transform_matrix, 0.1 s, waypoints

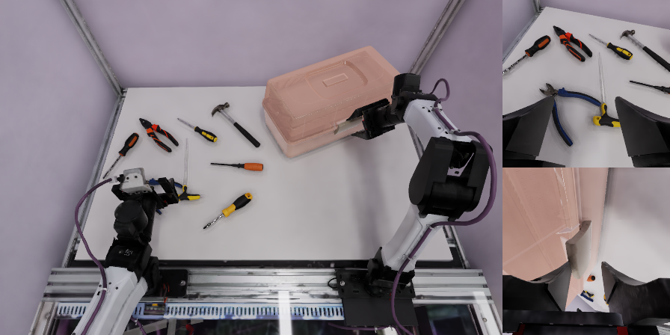R 456 -298 131, 49 23 -84, -76 -35 -54, 46. L 259 309 122, 98 9 -16, 11 -99 11, 92. Camera -126 11 858, 51 2 -86, 1 -100 -2
right matrix: 0.416 -0.763 0.494 0.456 -0.910 -0.348 0.227 -0.298 -0.001 -0.544 -0.839 0.131; gripper: 0.046
left matrix: 0.144 0.108 0.984 0.259 0.123 -0.988 0.090 0.309 0.982 0.108 -0.155 0.122; gripper: 0.092

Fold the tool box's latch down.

right matrix: 0.424 -0.731 0.534 0.437 -0.906 -0.335 0.260 -0.306 -0.011 -0.594 -0.804 0.118; gripper: 0.045
left matrix: 0.143 0.107 0.984 0.259 0.123 -0.988 0.090 0.309 0.982 0.108 -0.155 0.122
